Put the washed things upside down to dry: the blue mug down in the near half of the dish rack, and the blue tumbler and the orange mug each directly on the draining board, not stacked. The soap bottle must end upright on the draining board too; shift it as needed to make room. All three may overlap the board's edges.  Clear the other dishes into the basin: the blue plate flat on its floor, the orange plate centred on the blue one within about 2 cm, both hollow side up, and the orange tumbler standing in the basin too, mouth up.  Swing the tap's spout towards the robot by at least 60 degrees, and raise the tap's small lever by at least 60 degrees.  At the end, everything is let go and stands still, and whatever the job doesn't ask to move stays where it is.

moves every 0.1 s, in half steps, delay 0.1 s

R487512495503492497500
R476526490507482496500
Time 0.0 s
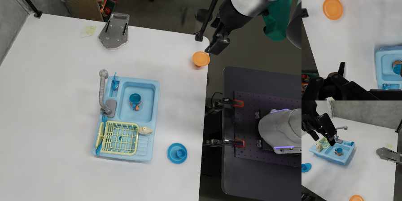C572 R551604338490598519471515405088e658506270

R457544481513470491500
R444558478517460488500
R435570473518454484500
R431574472518450484500
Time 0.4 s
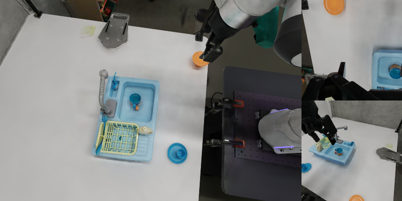C572 R544611334492597525490524403088e650504273

R449554483514462487500
R446552486514462487500
R441550487516458485500
R451536492513466489500
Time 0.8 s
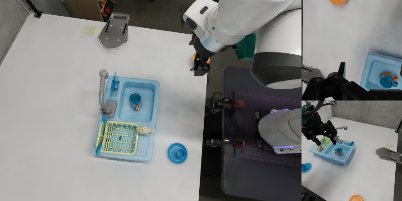C572 R537620330494595530509530405088e640503275

R444544486514464487500
R438550484514460485500
R447538489513468489500
R442546485512466486500
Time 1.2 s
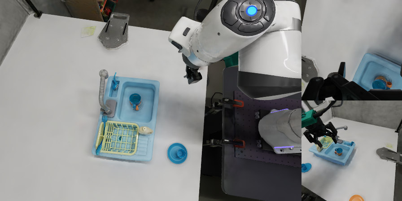C572 R531625328495594534525534409088e632503277

R436552484515462483500
R445540488511470488500
R438548484512466484500
R434554483513462483500
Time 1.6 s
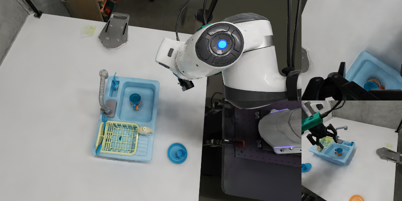C572 R524633324496592540543537418088e620505280

R445542488510470486500
R440548485511468482500
R436552484513462481500
R449540489512470484500
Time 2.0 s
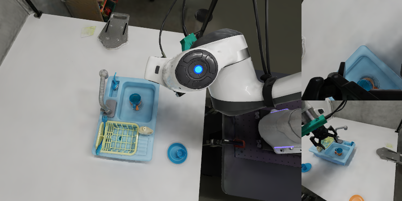C572 R517639322496590543556537426088e612507281

R446546486513468481500
R442552485515464475500
R451538490514472479500
R444546486514470477500
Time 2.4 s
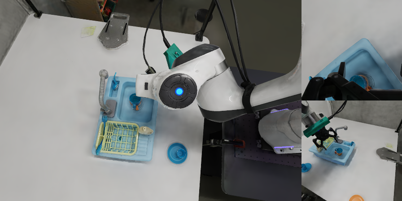C572 R511646318498588547570535438088e602511282

R440550485517466475500
R451538492513472481500
R445546488514470477500
R439552487515466473500
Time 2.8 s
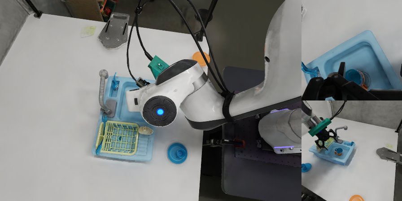C572 R504653315499586551581531450088e592517282

R451538492514472479500
R444548486514470477500
R440552485515466473500
R451540490512472478500
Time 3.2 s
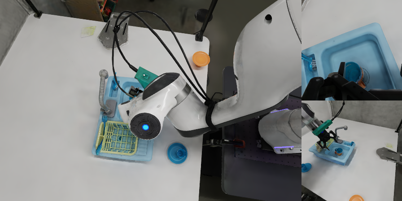C572 R498660312500583556590524464088e584523282

R448544487512474478500
R449542489512474478500
R449538489512474476500
R460528494511480482500
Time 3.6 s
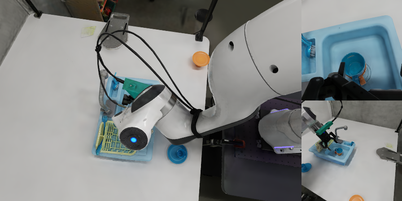C572 R491667309502580559596514478088e576531280

R464526495510482484500
R468522496508484485500
R470518497507486487500
R474516496507488487500
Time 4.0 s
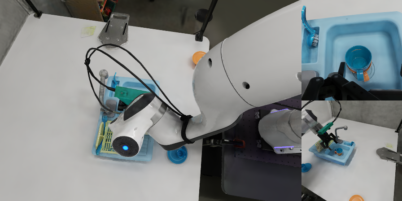C572 R488670308502579561598510484088e572535279

R476514496507488489500
R478514497507488489500
R480514497507488489500
R480512497507490489500
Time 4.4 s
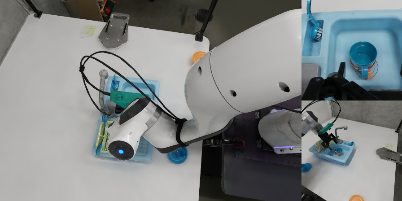C572 R485673307503578563599505489088e569539278

R484508498506492491500
R487504501505494495500
R491502502505496495500
R495498503505496497500
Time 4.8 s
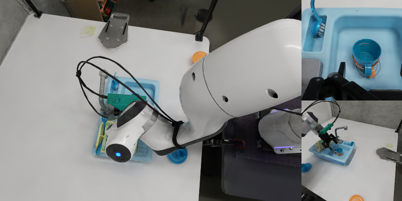C572 R484674307503577563599504490088e568541278

R495498503505496497500
R496498501503496497500
hold
hold
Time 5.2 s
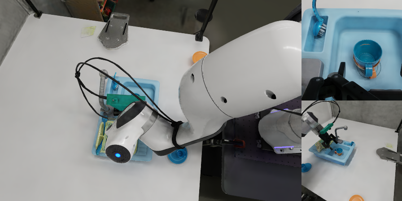C572 R483673307503576564600503492088e568541278

hold
hold
hold
hold
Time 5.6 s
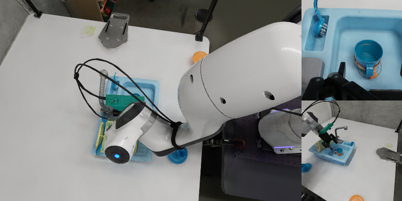C572 R483674307503576565600502492088e568541278

hold
R500504516500500500486
R500510531500500500486
R499520543500500500488
R500528548
